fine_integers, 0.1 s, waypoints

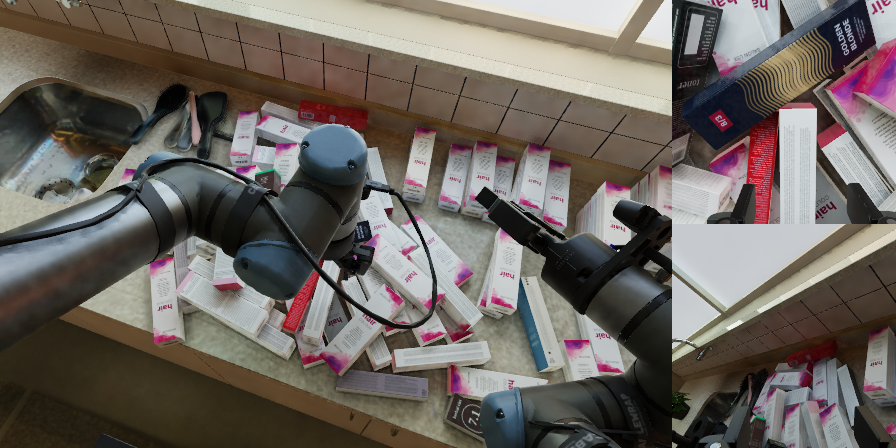R 524 -93 303, 66 69 -30, 37 -64 -67, 70. L 434 119 116, 1 2 -100, 9 -100 -2, 63. Camera 153 11 791, 47 16 -87, 33 -94 1
52442,-9320,30329,-20199,-344,-10368,7003,43367,11896,11560,-31178,-1396,-125,6260

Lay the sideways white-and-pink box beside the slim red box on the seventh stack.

52425,-9315,30368,-20262,-313,-10423,6950,43280,11887,10976,-31175,-1307,-100,4413
